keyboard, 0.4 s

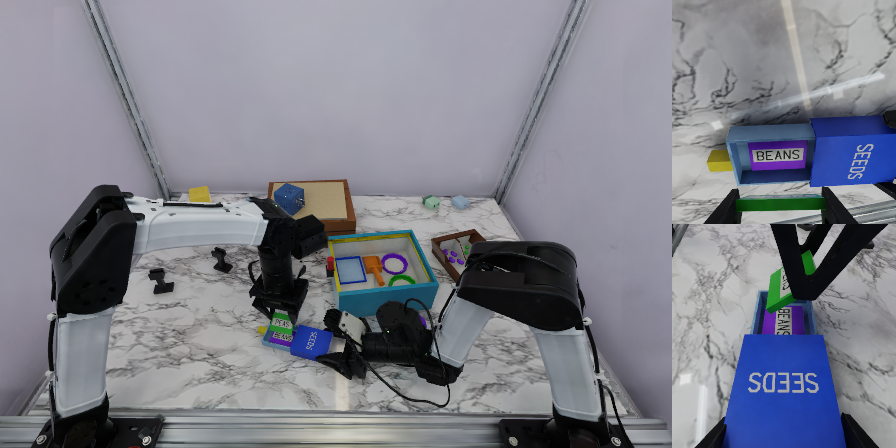R -12 640 356, -90 38 23, 25 0 97, 60. L -102 589 394, 2 99 -11, 97 -4 -25, 49. Camera 658, 1 64 76, 100 -1 0

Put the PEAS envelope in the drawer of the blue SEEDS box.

R> x12 L> d1 w1 x5
